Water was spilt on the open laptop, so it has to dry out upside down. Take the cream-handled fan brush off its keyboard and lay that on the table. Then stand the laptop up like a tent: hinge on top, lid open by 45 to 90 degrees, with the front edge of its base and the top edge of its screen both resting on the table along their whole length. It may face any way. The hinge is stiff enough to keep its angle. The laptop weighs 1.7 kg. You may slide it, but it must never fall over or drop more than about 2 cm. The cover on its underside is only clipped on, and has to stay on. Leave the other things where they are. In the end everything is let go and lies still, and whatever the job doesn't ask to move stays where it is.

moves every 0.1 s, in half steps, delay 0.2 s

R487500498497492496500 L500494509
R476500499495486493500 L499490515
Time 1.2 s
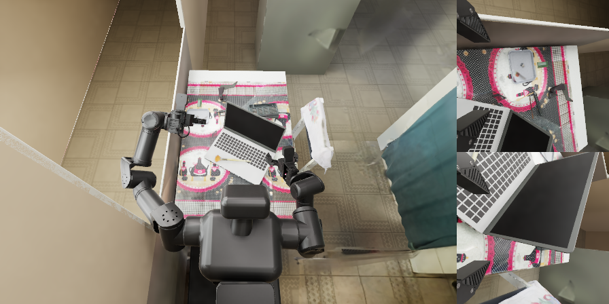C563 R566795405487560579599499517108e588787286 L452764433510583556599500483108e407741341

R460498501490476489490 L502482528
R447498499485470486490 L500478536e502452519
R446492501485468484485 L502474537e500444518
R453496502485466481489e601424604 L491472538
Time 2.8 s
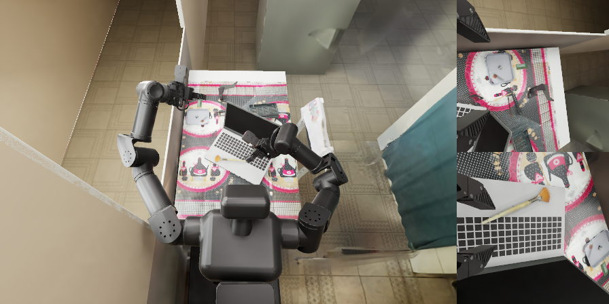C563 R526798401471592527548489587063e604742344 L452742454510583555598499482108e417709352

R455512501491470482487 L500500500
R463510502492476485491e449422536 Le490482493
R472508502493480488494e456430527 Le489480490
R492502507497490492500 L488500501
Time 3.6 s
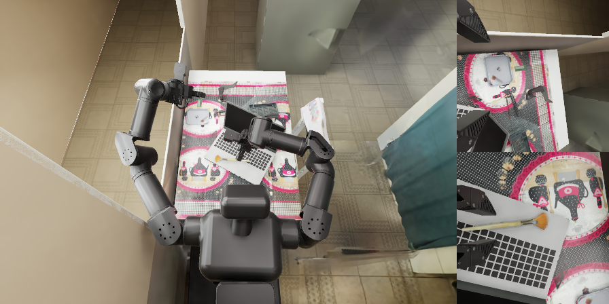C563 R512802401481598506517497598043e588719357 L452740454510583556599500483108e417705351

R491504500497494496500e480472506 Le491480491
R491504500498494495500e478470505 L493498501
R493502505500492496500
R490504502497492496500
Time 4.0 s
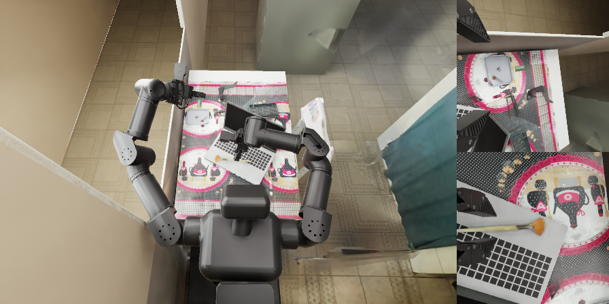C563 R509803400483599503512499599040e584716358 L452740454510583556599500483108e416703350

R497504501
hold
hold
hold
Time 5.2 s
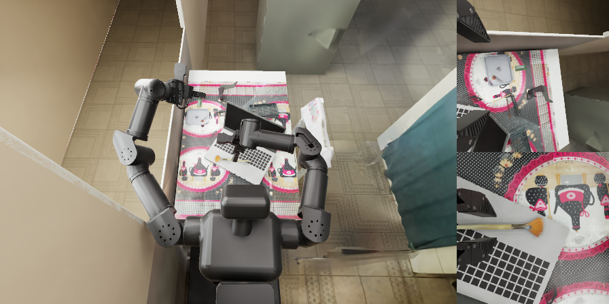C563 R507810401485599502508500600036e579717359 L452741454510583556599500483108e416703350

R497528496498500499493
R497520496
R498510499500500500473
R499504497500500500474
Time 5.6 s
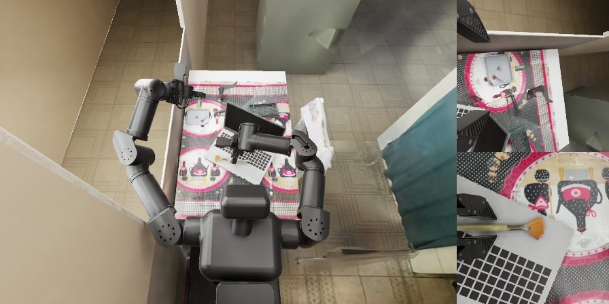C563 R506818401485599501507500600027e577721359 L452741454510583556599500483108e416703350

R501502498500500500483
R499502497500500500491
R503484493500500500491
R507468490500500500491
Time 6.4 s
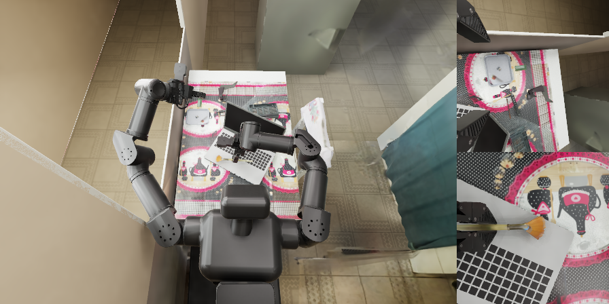C563 R508811398486599500507501600011e579718359 L452741454510583556599500483108e416703350

hold
hold
hold
hold
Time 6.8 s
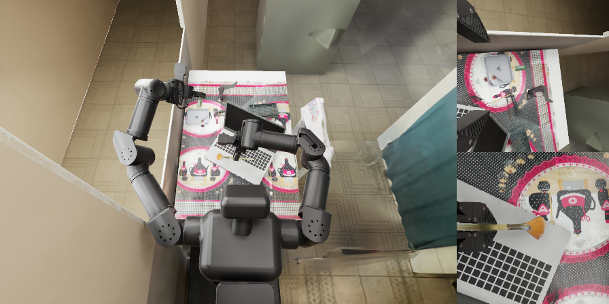C563 R509807399485599501507500600011e583716358 L452741454510583556599500483108e416703350

R523500484500494500491
R544502468500488500491
R561504461500486500491
R562504459500484500491
R559504462501486498491
R559502462501486498491
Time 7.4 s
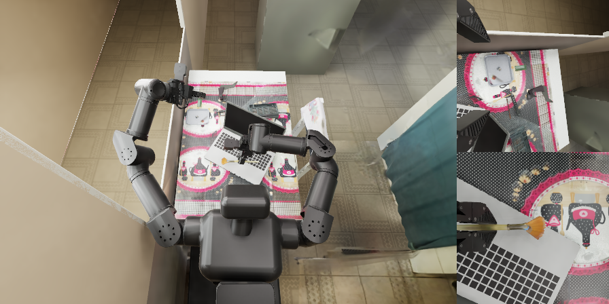C563 R517807392485599500499500600011e592715356 L452741454510583556599500483108e416703350

R560502458500484500491
R561504461500484500491
R559504460498486499491
R560504458498486499491
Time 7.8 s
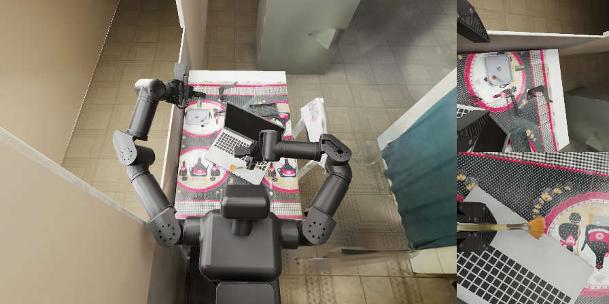C563 R529807384485599499488500599011e605712350 L452741454510583556599500483108e416703350

R559504462500486500491
R559504460500486500491
R560504458501484498491
R558504459501486498491
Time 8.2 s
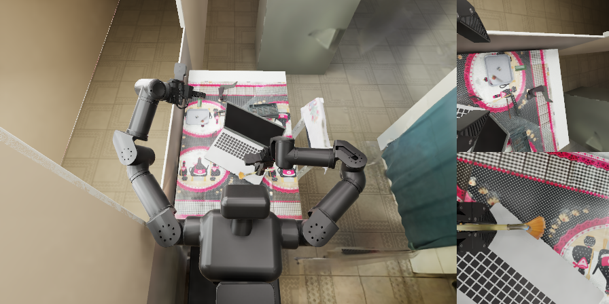C563 R540808376485599497477500597011e617710341 L452741454510583556599500483108e416703350

R556508458498486499491e554510439
R558510457498486499491e555516433
R551514458497490501491
R548524461499488502491
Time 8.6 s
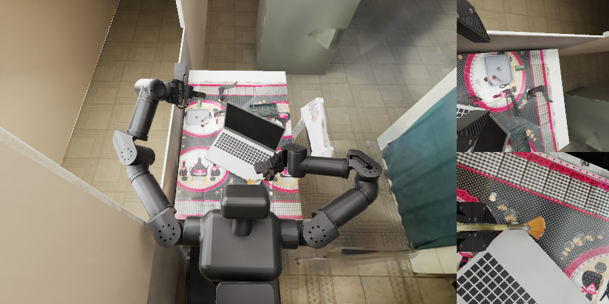C563 R552808369487599496466500594011e627710330 L452741454510583556599500483108e416703350

R551534464500488500491
R541530466498492499491
R537532469498492499491
R539540470500490500491
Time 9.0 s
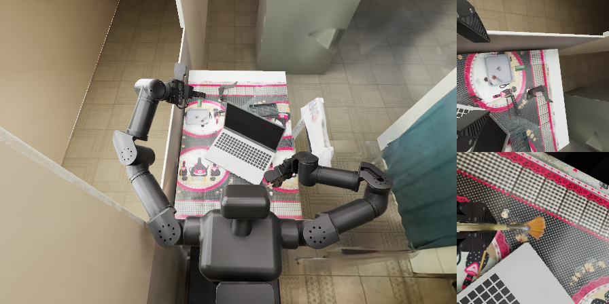C563 R562813362487599495458499591011e635713319 L452741454510583556599500483108e416703350

R532542475497494501491
R517538484
R506526496
R503518495
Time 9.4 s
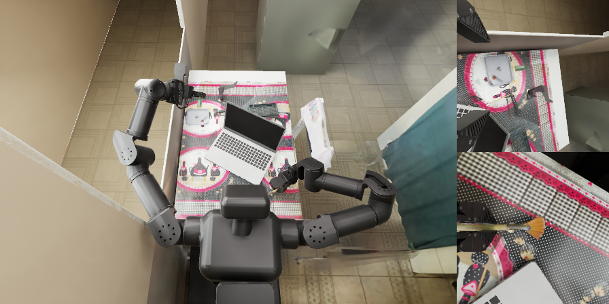C563 R568820357487599494453499588011e638716312 L452741454510583556599500483108e416703350

R501508498500498500521
R503504499500498500521
R501490503500500500519
R499478506498500499509
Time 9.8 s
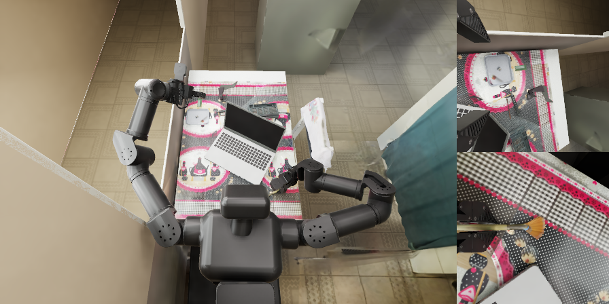C563 R568823357486599493453499588018e638716312 L452741454510583556599500483108e416703350

R493452514500500500508
R490434520503500499505
R494456517
R497484510
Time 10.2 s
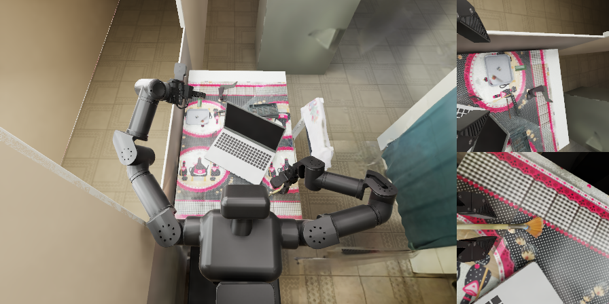C563 R568816358487599492453501588034e638715312 L452741454510583556599500483108e416703350

hold
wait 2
R490478515504506502500
R483456532508512502500
R469434554516518503509
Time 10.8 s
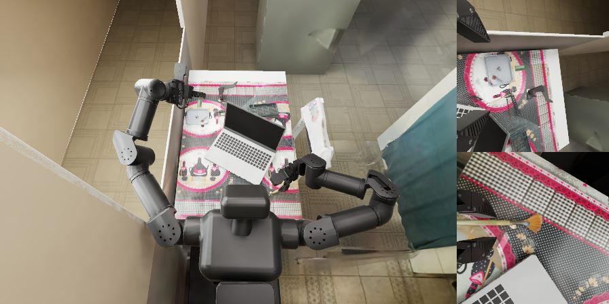C563 R567812359487599493454500589035e638714312 L452741454510583556599500483108e416703350

R462424564520520505509
R457426575522522506513
R455432580522524506509
R454438582522526506512
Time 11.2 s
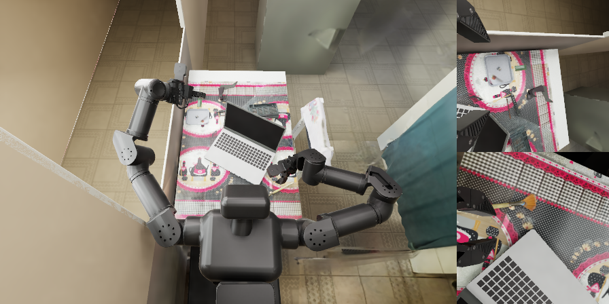C563 R561800370484599505468490594043e637710315 L452741454510583556599500483108e416703350

R453440584524528505508
R451444583524528505512
R449444582522526506508e453506566
R449444582522526506512e448516566
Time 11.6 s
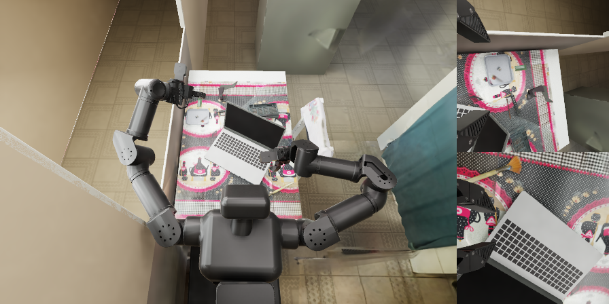C563 R553787386483595524489473596056e630706326 L452741454510583556599500483108e416703350

R447444581522528509509
R446444579521528508512
R446446579521528508509
R444446579521528508512
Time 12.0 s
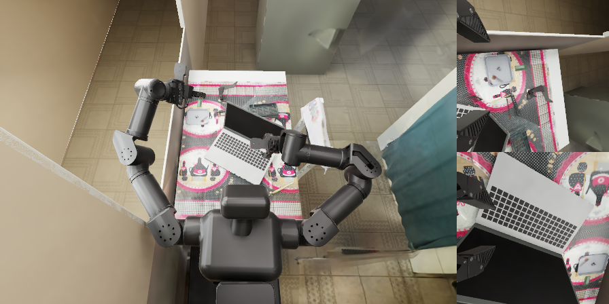C563 R544776404487589543510458590069e619707339 L452741454510583556599500483108e416703350

R445448578520528510509e419496552
R448446579520528510512
R454444582521530508508
R469472545511516505505e449488522
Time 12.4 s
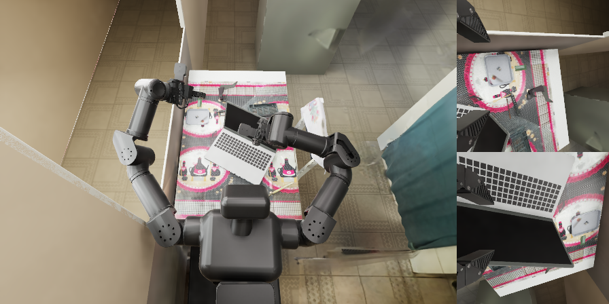C563 R534764420493580559531445578081e604710351 L452741454510583556599500483108e416703350

R486496511e484486506
hold
hold
hold
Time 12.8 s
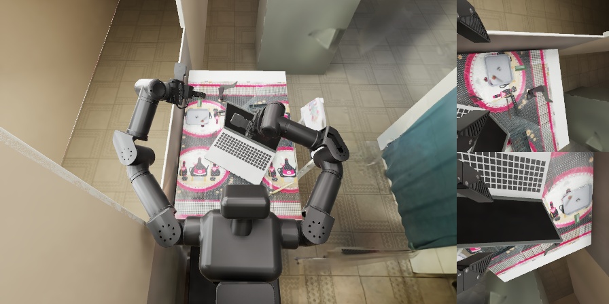C563 R529759428496576565540441571088e595709355 L452741454510583556599500483108e416703350

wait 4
R505510518
R509520536
R517532548
R520536556e501476498
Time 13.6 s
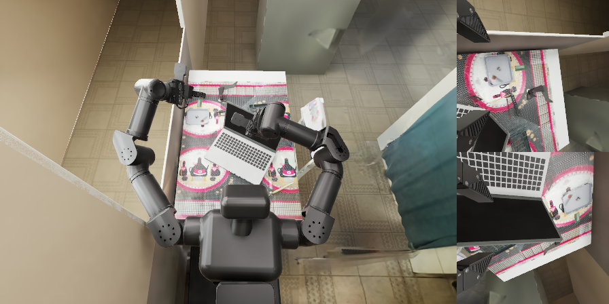C563 R530760431496576565540441570088e595708354 L452741454510583556599500483108e416703350

R516524536e499468497
R517524528
R510538529
R508546520499500497489
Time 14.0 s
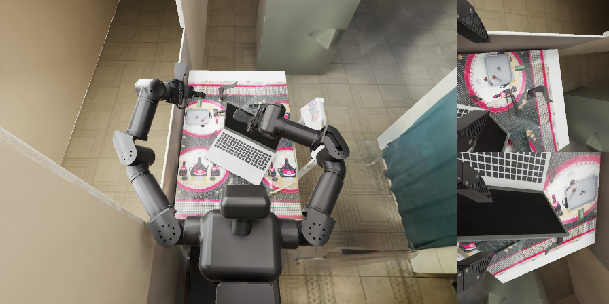C563 R532766440496576565540441571088e596706354 L452741454510583556599500483108e416703350

R504542506499500497489
R494512486497500501466
R490488471495500502471
R475476455494500504470e499476497
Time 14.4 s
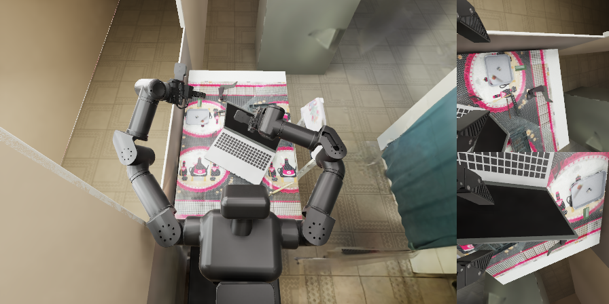C563 R533773442497576565540441571077e595707354 L452741454510583556599500483108e416703350

R464484441491498505483e496478498
R470494452492496503490
R467504449491498505485
R462508437490498506487
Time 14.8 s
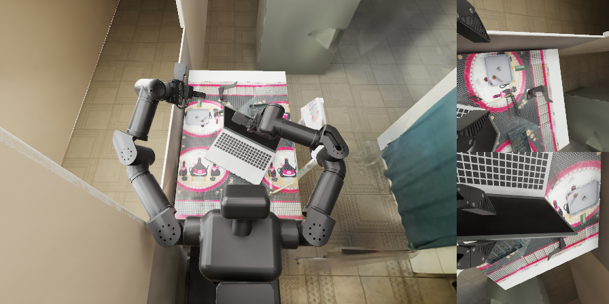C563 R530769434496578562542445572045e595705354 L452741454510583556599500483108e416703350

R467510449491496505491e496484500
R467520449489496504482e494482499
R468524442489498504484
R474522457492498503488
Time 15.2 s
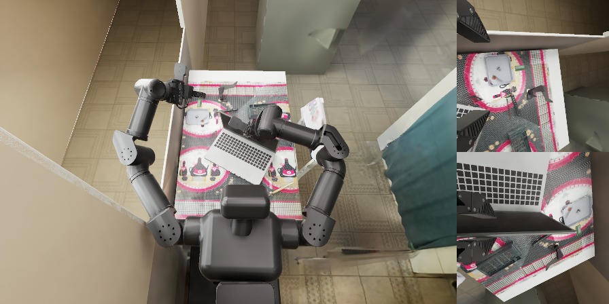C563 R524770425492581558543451575032e595704354 L452741454510583556599500483108e416703350

R479522470493498501487
R480520473493498501490
R486514482495498502484e496490500
R494508495497498501488e499486497
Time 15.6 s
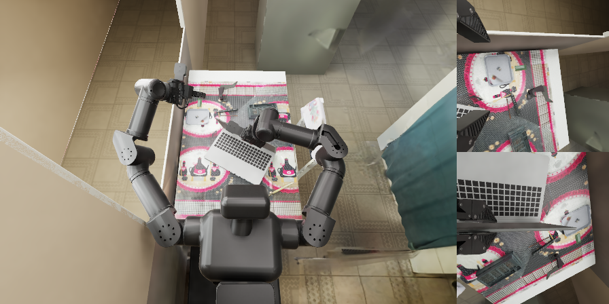C563 R520772418491583554544455577015e594703354 L452741454510583556599500483108e416703350

R501504498500500500494
hold
R500496496501500498500
R496490494504500497500
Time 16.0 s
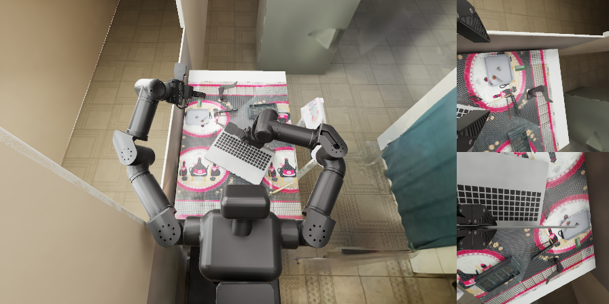C563 R519774416490584553544456578005e593702354 L452741454510583556599500483108e416703350

R518490504504506497496
R539490516504512497496
R563490530504520497496
R576490541505524498496
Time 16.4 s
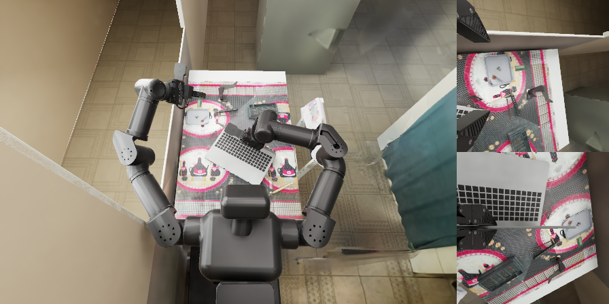C563 R520774415492584553545456577005e594702354 L452741454510583556599500483108e416703350

R581490544505524498496
R579490543505522498496
R550490531504514497496
R537494525503510499496
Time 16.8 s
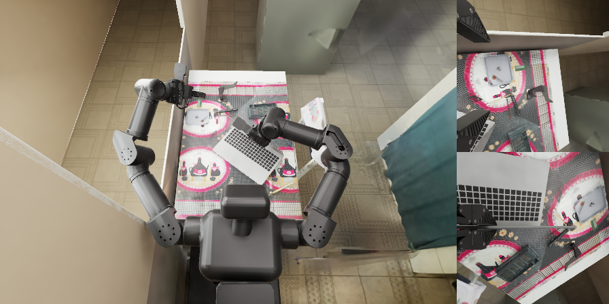C563 R533773421500584554556456570005e598702352 L452741454510583556599500483108e416703350

R533498525502508501496
R531500524502506501496
R523504516500504500496
R514506509500502500522
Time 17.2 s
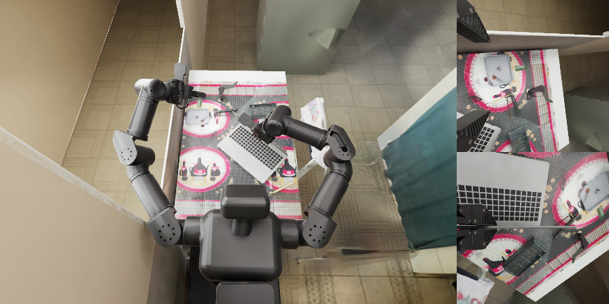C563 R539773424502584554561456567005e600702351 L452741454510583556599500483108e416703350

R513506506501502498522
R510492498501502498522e502486496
R500478487500500500511e503476495
R498452477503500499513
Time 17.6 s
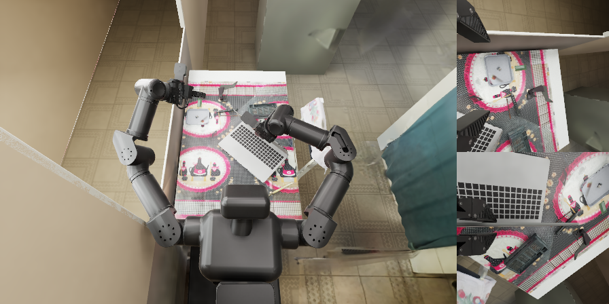C563 R541774425503584554562456566022e601702351 L452741454510583556599500483108e416703350

R499438466501500498510
R499458479500500500507
R499484497
hold
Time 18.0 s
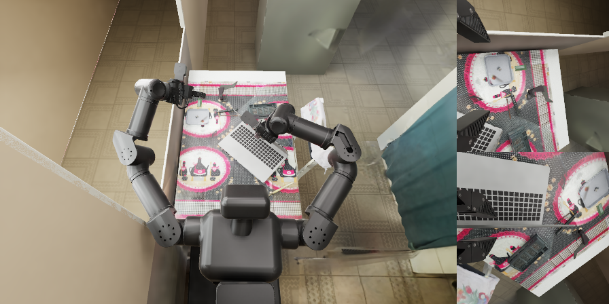C563 R541766420503585553562456566036e602697349 L452741454510583556599500483108e416703350

hold
hold
R519498478506494505500
R539496457514490513500
R530500466508494511500
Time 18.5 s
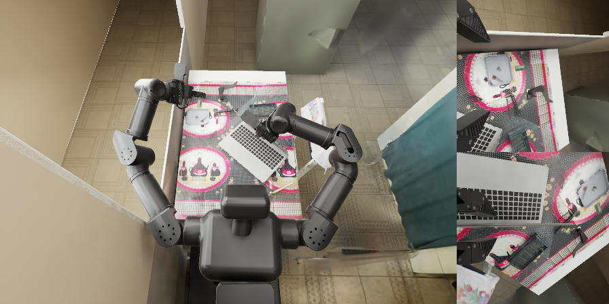C563 R542764419502584554562456565038e604696348 L452741454510583556599500483108e416703350

R526500464508492511500
R535496455513490515500
R551496445515490516500
R532498462509492509500
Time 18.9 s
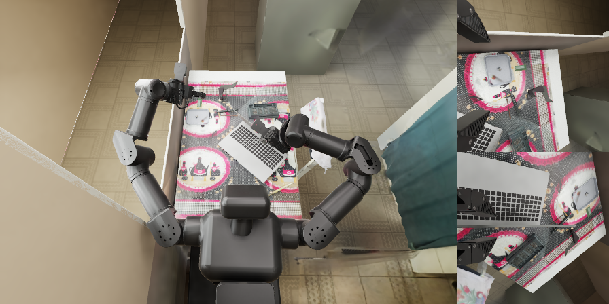C563 R548764412492579561561456566038e619701337 L452741454510583556599500483108e416703350

R532498462508494511500
R537496456513490515500
R551498445515490516500
R533500460511494510500
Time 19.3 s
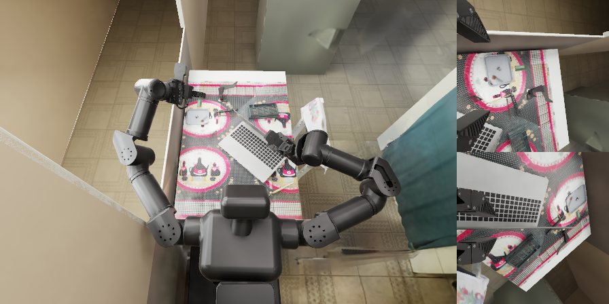C563 R556763404480572566561456566038e634707320 L452741454510583556599500483108e416703350

R538506463510494511500
R543512456515490516500
R557522452513494515500
R551540458510490516505
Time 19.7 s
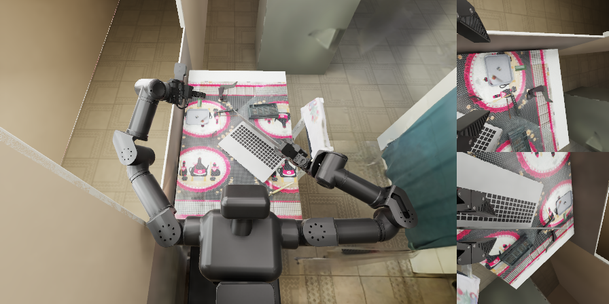C563 R563762396468562572560455566038e642713294 L452741454510583556599500483108e416703350

R556550472513490520500
R554558475507494517500e486482433
R545566490507492517500e496486489
R536574504512488517500
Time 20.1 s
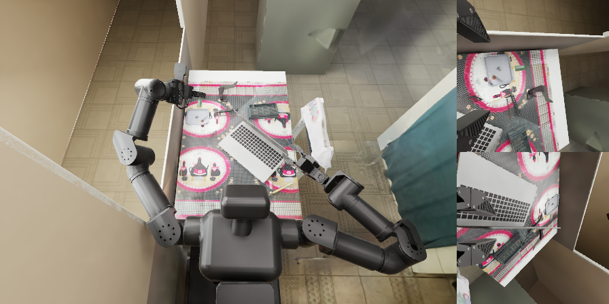C563 R572766390455548575561454565042e642716267 L452741454510583556599500483108e416703350

R531572504507492512500
R523568511509492513500
R517564524515488519500
R519570520511490514500
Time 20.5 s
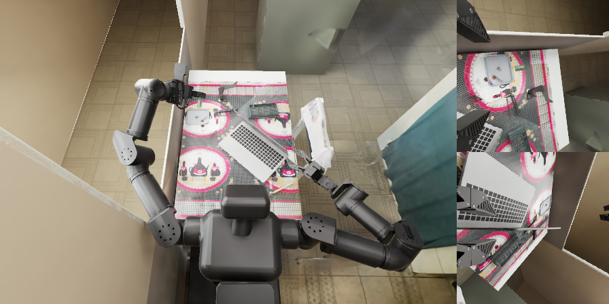C563 R578777391445535576561455565042e642716272 L452741454510583556599500483108e416703350

R517572519510488511500
R513568520513486515500
R512572517510488511500
R506554505505492504500
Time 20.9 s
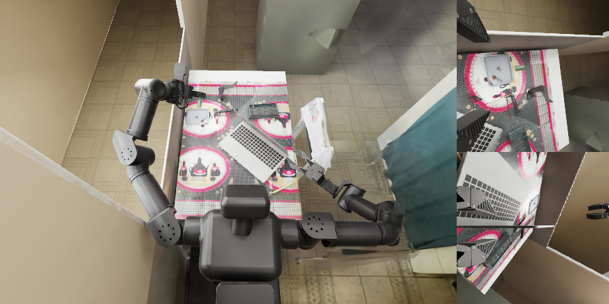C563 R582787396435517574562456564042e642723293 L452741454510583556599500483108e416703350

R505544504503494504500
R505534507505494507500
R501534507506494505500
R502532505505494504500
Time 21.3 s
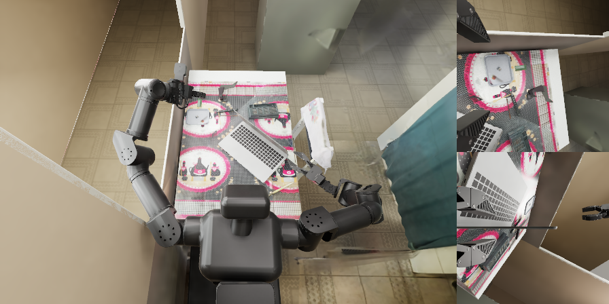C563 R584795398431508572562456565042e636732311 L452741454510583556599500483108e416703350

R504526506503496504500e472554507
R501524503502496501500e479548497
R505516504503498504500
R500516504505498504500
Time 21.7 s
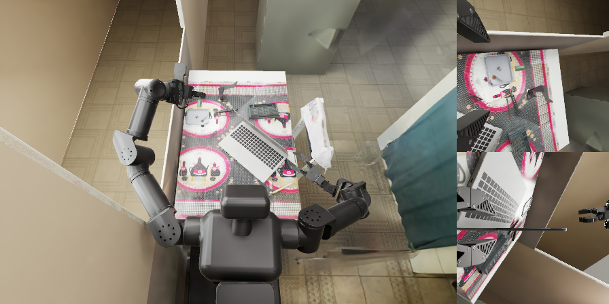C563 R585800400428504569561456566042e629744317 L452741454510583556599500483108e416703350

R497520501503496504500
R496518498
R503508499
hold
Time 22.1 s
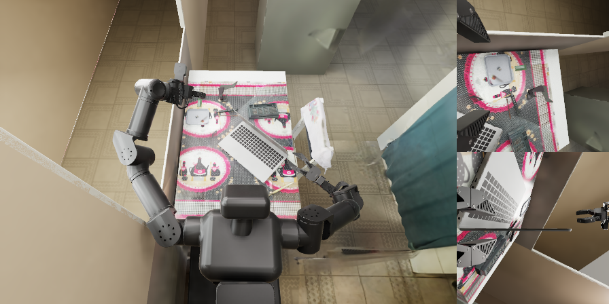C563 R585803401426500568561456566042e624752316 L452741454510583556599500483108e416703350

hold
hold
hold
hold
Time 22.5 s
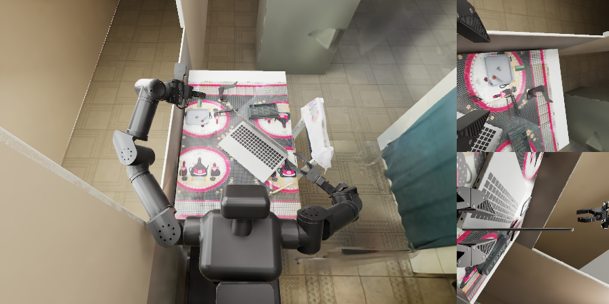C563 R585803401427500568561456566042e624754316 L452741454510583556599500483108e416703350

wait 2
R487498518499500502491
R473498533499500502491
R457498544499500502481
R451498545499500502485e490502511
R460496536500500500485e494506504
R476492526501502503491
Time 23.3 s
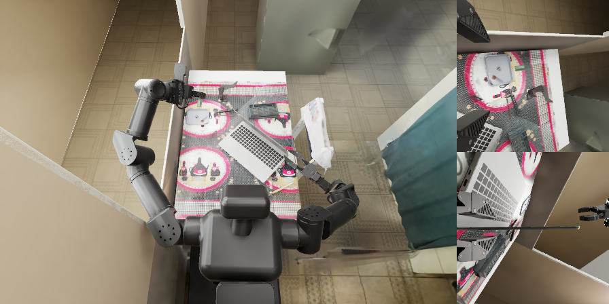C563 R579804407427500568561457567029e622754318 L452741454510583556599500483108e416703350

R492496516502502501479
R493500505500500500482
R497502501500500500490
R498502499
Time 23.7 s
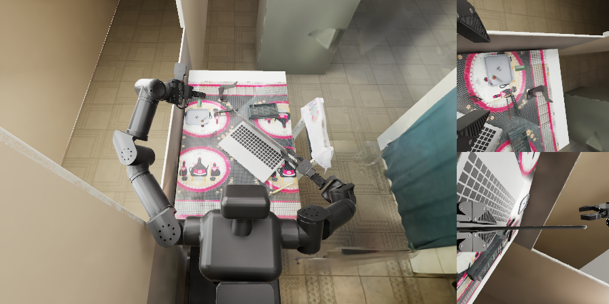C563 R575803412427499568562457566008e621754319 L452741454510583556599500483108e416703350

R496498498501500498500
R495492497504500495500
R492478494509500491496
R489464490512498488496e536462482
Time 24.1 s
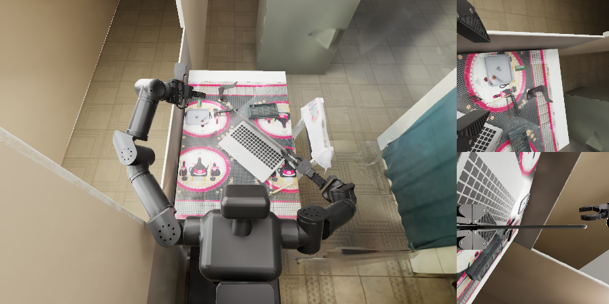C563 R574803412427500568561456565005e622753319 L452741454510583556599500483108e416703350

R485446486519498485496e546450473
R482434482523500484496
R476428480526498484496
R474428476527498482496
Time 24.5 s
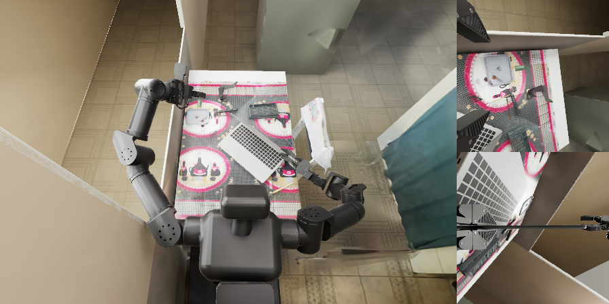C563 R572798409427502569556444561005e629746315 L452741454510583556599500483108e416703350

R470432474527498482496
R469434472527498482496
R466436468526498484496
R463438467526498484496
